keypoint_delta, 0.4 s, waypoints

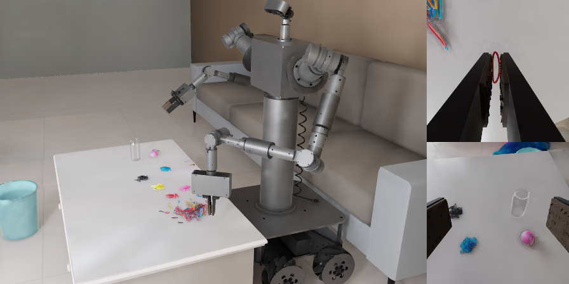R -239 605 2164, -75 60 -28, -33 4 94, 78. L -6 836 1496, 1 100 -1, 97 -1 -25, 5. Camera 897, 0 34 94, 100 0 0

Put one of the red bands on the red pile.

R500500500 L408519591482500519490497509
